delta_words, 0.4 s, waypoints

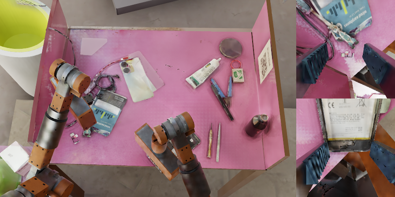R 29 1136 258, 0 100 0, 64 0 -76, 59. L -208 1081 383, 3 100 -8, 59 -9 -80, 51. Camera 1166, 0 92 38, 100 0 0

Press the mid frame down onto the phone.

R right 3 down 4 away 1 tipaway 0 close 1 L right 0 tipaway 0 open 1
